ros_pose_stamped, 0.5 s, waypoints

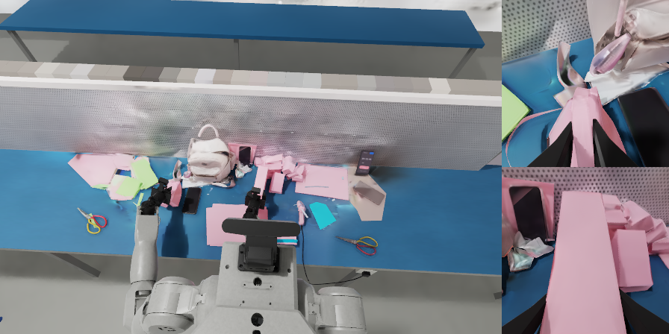R 614 -8 106, 94 -19 -27, -20 -98 1, 53. L 605 464 117, 84 -17 -52, -27 -95 -13, 18. Camera -94 18 1376, 56 1 -83, 4 -100 1
right_pose: {position: {x: 0.6142, y: -0.0080, z: 0.1059}, orientation: {x: 0.794, y: -0.076, z: 0.599, w: 0.065}}
right_gripper: {position: 0.0528}
left_pose: {position: {x: 0.6047, y: 0.4642, z: 0.1170}, orientation: {x: 0.857, y: -0.153, z: 0.492, w: 0.010}}
left_gripper: {position: 0.0179}

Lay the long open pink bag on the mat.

right_pose: {position: {x: 0.5861, y: -0.0194, z: 0.2024}, orientation: {x: 0.793, y: -0.028, z: 0.608, w: 0.025}}
right_gripper: {position: 0.0116}
left_pose: {position: {x: 0.6042, y: 0.4676, z: 0.1169}, orientation: {x: 0.856, y: -0.155, z: 0.493, w: 0.002}}
left_gripper: {position: 0.0585}
